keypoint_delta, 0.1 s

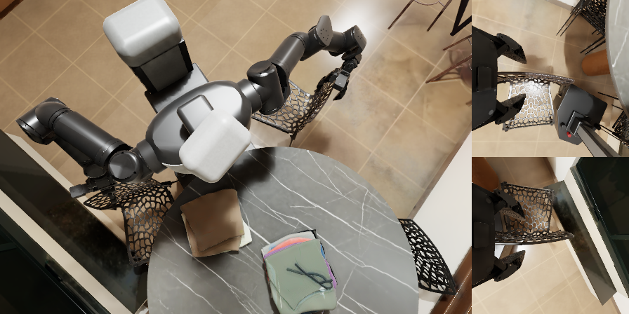R -617 1219 52, -28 95 -15, -40 3 92, 82. L 479 1203 556, -16 95 -25, -87 -1 50, 83. Camera 1203, 0 98 18, 100 0 0

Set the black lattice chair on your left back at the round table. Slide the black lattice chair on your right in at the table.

R500514499501501506503499497 L500515500504500498496500502
